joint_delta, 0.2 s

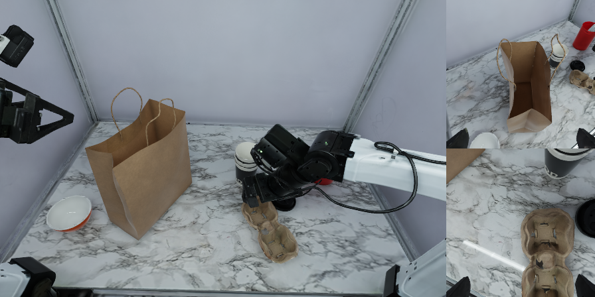R joints 58 88 76 -52 9 35, 216 -101 182, 36 28 -89, 39 -91 -13, 93. L joints -25 59 108 -83 5 3, 169 300 447, 72 -43 -54, -51 -86 0, 94. Camera -180 11 682, 75 -2 -66, 1 -100 4

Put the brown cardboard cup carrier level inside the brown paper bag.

R467558523413465475501
